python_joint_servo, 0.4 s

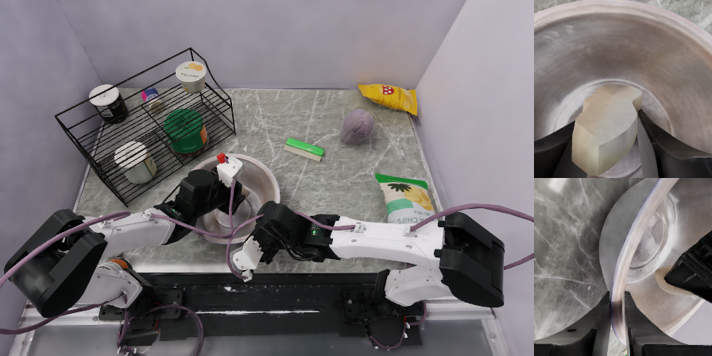R joints 66 81 44 -13 -2 -71, 169 12 101, 24 61 -76, 59 53 61, 15. L joints -38 81 27 26 4 -2, 287 71 92, 66 -59 -46, -64 -76 6, 41. Camera -123 8 861, 51 -2 -86, -1 -100 2
right.servo_j([1.145, 1.414, 0.760, -0.222, -0.031, -1.231])
right.gripper.move(0.015)
left.servo_j([-0.656, 1.409, 0.478, 0.449, 0.065, -0.028])
left.gripper.move(0.041)

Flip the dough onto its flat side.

right.gripper.move(0.007)
left.servo_j([-0.638, 1.439, 0.332, 0.875, 0.093, -0.064])
left.gripper.move(0.039)
